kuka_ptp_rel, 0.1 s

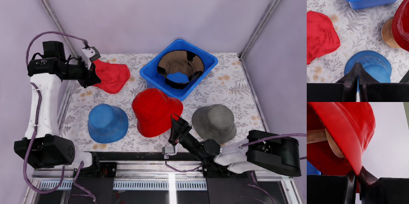R joints 71 78 3 90 20 -95, 180 -50 232, 61 74 27, -17 -21 96, 3. L joints 9 83 93 -68 45 48, 324 261 295, 49 -61 -62, -78 -62 0, 0. Camera -123 12 859, 51 2 -86, 0 -100 -2

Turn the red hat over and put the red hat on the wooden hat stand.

R: PTP_REL {A1 0.22, A2 -0.76, A3 -0.56, A4 -2.66, A5 0.40, A6 0.56}
R: GRIP(39.5)
L: PTP_REL {A1 -2.61, A2 0.78, A3 0.04, A4 -0.85, A5 0.43, A6 1.84}
